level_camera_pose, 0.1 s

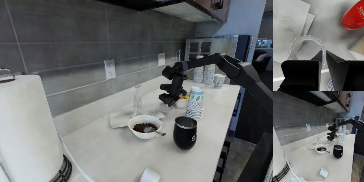R 189 348 730, -16 97 20, 79 0 62, 5. Camera 395, -1 32 95, 100 4 0
R547587433484597520579500562005

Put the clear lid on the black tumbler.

R546575428483596521577500564000
